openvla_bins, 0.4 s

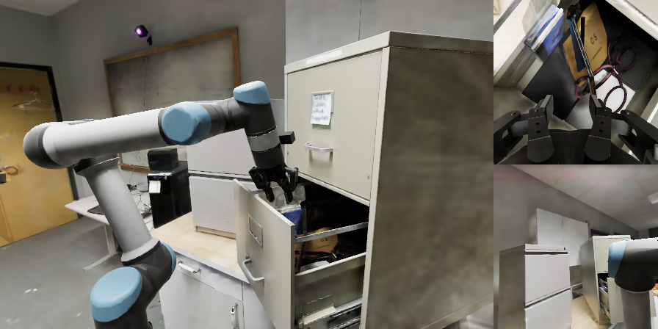R 88 87 674, 28 87 41, 82 1 -57, 45. Camera 650, -4 -97 -23

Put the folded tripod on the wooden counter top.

159 187 114 122 94 127 135
